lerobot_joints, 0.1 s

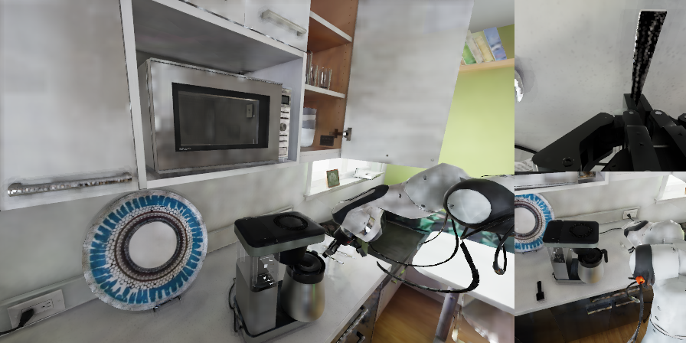R joints -13 27 -1 -109 48 153 -81, 697 -144 57, 44 22 -87, -45 90 0, 7. Camera 137 613 647, 83 -52 -21, -53 -85 3
{"j1.pos": -13.0, "j2.pos": 27.2, "j3.pos": -1.1, "j4.pos": -108.9, "j5.pos": 47.7, "j6.pos": 152.6, "j7.pos": -81.1, "grip.pos": 8}

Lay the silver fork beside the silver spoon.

{"j1.pos": -15.4, "j2.pos": 28.5, "j3.pos": -1.8, "j4.pos": -106.3, "j5.pos": 47.1, "j6.pos": 149.9, "j7.pos": -83.0, "grip.pos": 0}
